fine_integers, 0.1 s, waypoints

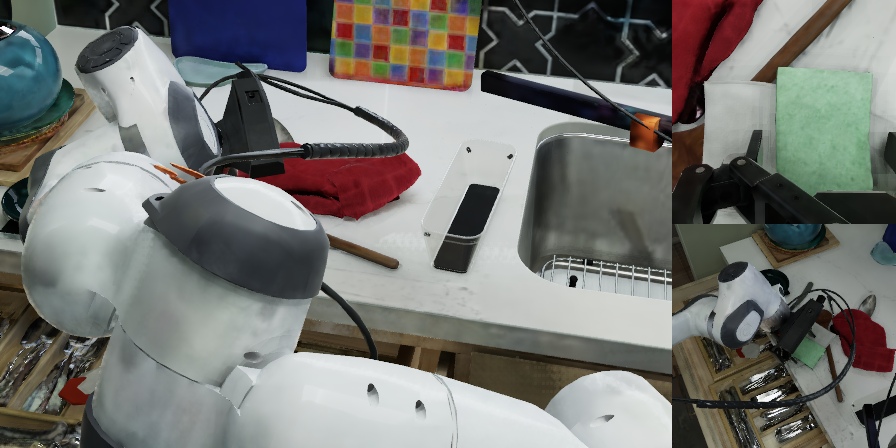R 566 -347 23, -13 -47 -87, -64 71 -29, 88. Camera -64 534 749, 42 -72 -55, -86 -50 0
56618,-34684,2278,9133,-26325,6008,8800

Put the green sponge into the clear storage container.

56484,-34650,2121,9435,-26302,5932,8800
